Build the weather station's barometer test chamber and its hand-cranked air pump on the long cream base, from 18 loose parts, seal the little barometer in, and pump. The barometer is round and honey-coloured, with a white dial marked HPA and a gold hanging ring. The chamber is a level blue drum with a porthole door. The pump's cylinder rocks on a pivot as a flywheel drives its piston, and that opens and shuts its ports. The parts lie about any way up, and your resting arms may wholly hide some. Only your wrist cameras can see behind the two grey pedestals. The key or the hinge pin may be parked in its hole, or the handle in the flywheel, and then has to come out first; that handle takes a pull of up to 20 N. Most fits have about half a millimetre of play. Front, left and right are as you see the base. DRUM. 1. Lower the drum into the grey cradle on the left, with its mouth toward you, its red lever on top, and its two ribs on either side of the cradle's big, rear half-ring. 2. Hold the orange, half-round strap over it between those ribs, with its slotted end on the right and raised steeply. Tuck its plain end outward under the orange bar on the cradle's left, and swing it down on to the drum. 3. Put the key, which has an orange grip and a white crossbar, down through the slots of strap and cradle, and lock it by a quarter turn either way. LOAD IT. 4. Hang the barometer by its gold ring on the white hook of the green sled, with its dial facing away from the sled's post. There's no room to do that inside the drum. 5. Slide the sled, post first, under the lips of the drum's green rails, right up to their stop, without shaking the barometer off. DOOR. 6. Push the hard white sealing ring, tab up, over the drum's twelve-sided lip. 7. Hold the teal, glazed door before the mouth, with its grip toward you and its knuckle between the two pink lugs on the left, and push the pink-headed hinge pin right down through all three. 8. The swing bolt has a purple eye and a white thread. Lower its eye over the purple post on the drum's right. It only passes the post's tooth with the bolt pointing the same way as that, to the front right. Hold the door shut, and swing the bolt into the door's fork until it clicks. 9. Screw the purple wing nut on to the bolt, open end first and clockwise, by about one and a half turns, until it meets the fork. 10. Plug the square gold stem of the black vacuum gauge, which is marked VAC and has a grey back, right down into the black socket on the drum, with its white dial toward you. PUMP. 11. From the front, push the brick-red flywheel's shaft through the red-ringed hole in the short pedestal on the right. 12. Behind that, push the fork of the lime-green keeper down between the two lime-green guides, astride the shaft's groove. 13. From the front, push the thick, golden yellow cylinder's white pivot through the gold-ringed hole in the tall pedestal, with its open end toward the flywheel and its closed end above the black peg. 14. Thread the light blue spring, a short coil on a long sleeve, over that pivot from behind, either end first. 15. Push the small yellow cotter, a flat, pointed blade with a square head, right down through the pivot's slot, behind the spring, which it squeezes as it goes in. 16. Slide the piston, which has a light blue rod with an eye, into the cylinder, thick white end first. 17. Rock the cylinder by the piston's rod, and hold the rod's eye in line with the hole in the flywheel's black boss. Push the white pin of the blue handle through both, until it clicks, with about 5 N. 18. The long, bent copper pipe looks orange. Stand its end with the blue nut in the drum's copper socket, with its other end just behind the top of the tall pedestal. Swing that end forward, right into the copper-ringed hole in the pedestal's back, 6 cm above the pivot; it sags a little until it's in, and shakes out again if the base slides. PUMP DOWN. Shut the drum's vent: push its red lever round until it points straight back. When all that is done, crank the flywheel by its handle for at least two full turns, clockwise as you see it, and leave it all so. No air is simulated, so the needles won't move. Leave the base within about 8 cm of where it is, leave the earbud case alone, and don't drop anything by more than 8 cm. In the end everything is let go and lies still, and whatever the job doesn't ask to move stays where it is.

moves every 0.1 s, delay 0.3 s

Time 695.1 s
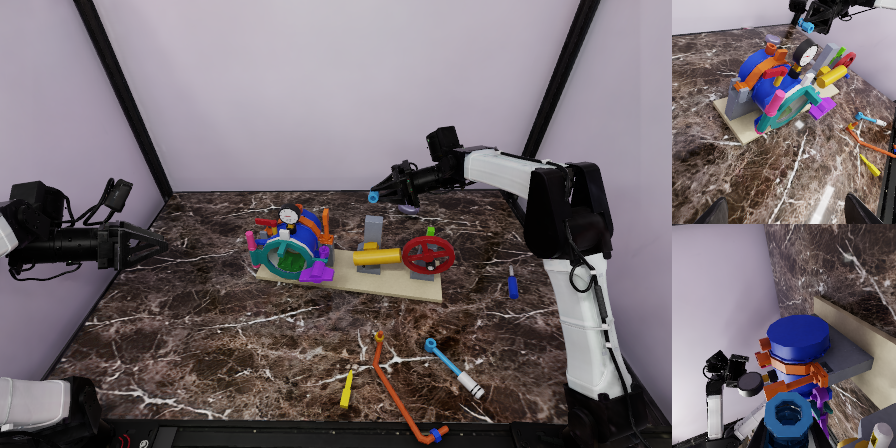C540 R519614414405532504531594484022 L416600363584538539553459426070

R504510504511497505490
R504508504510498505490
R504508503508498505490
R504506504508498504490
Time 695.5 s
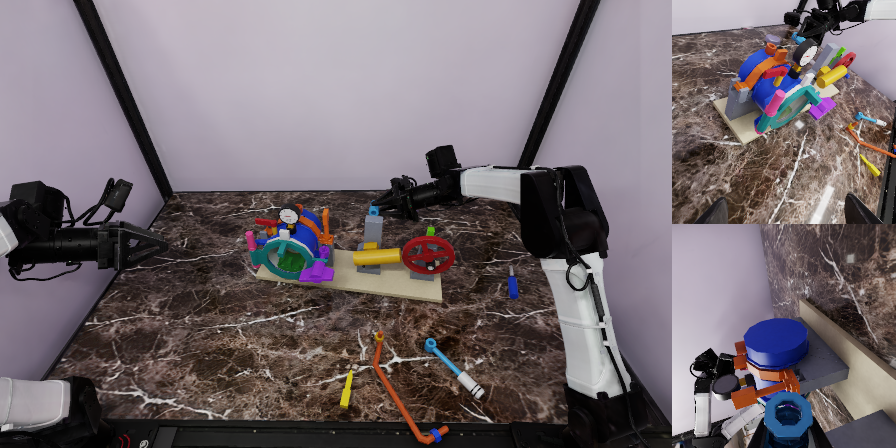C540 R519621414405530503530595488022 L416600363584538539553459426070

R504503505507498504490
R504503504507498504490
R504505503506498504490
R504506503506498504490
